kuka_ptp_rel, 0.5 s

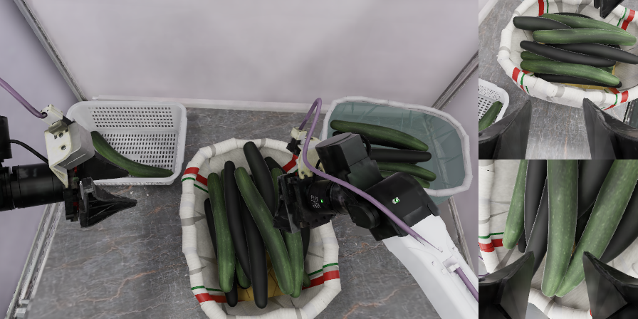R joints 28 92 101 -66 -18 14, 288 -79 271, 30 52 -80, 41 -83 -39, 51. L joints 6 89 118 -86 63 52, 293 199 403, 34 -86 -37, -92 -38 4, 53. Camera 70 20 888, 49 -1 -87, 0 -100 1

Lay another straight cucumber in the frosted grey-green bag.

R: PTP_REL {A1 0.47, A2 0.46, A3 0.07, A4 -0.12, A5 0.47, A6 0.83}
R: GRIP(51.8)
L: PTP_REL {A1 -0.02, A2 -0.14, A3 -0.35, A4 -0.23, A5 0.37, A6 1.12}
L: GRIP(53.4)
